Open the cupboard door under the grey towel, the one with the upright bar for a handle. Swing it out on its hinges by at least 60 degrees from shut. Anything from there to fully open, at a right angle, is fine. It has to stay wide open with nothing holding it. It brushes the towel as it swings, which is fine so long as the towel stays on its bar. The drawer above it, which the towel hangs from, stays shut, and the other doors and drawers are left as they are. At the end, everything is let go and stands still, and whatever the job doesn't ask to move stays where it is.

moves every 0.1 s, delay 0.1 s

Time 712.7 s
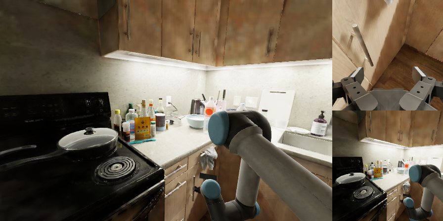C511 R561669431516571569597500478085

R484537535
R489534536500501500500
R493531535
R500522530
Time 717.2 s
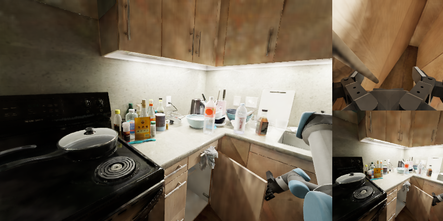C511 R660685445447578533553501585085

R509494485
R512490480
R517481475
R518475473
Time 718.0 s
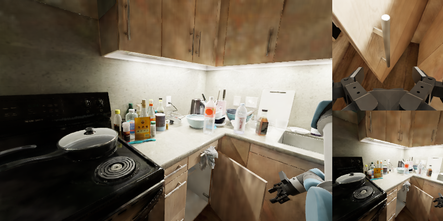C511 R669672430447578533553501585085

R504488497
R503493499
R501497500
R501497500
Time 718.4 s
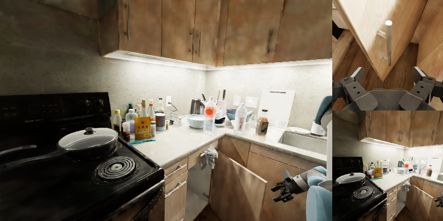C511 R669670429447578533553501585085

R501497500
R501498501
hold
hold
hold
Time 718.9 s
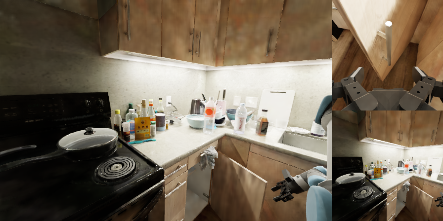C511 R670669429447578533553501585085

hold
hold
hold
hold
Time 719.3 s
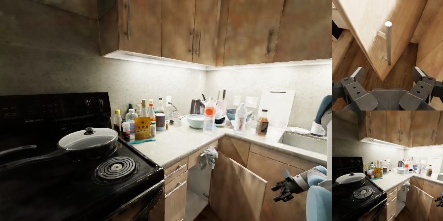C511 R670669429447578533553501585085

hold
hold
hold
hold
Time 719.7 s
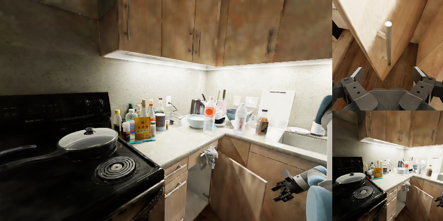C511 R670669429447578533553501585085

hold
hold
hold
hold
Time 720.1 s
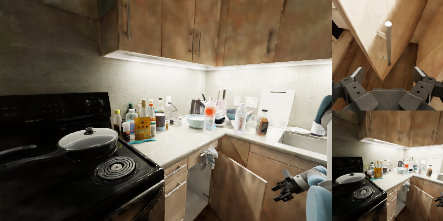C511 R670669429447578533553501585085

done
